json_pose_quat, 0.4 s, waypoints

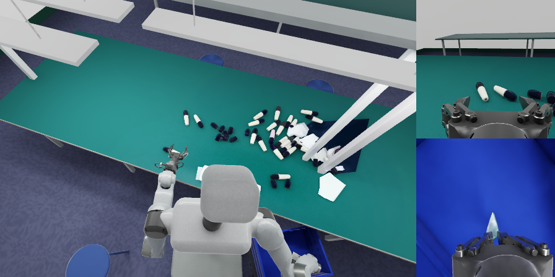R -129 -587 -276, 2 5 -100, 89 -46 0, 12. L 528 213 211, 95 -13 -27, -14 -99 -1, 89. Camera -115 21 1454, 49 0 -87, 3 -100 1
{"right": {"position": [-0.129, -0.587, -0.276], "rotation": [0.017, -0.854, -0.519, -0.023], "gripper": 0.012}, "left": {"position": [0.528, 0.213, 0.211], "rotation": [0.039, 0.795, -0.056, 0.603], "gripper": 0.089}}

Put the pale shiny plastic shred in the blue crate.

{"right": {"position": [-0.128, -0.589, -0.283], "rotation": [0.017, -0.856, -0.516, -0.023], "gripper": 0.035}}
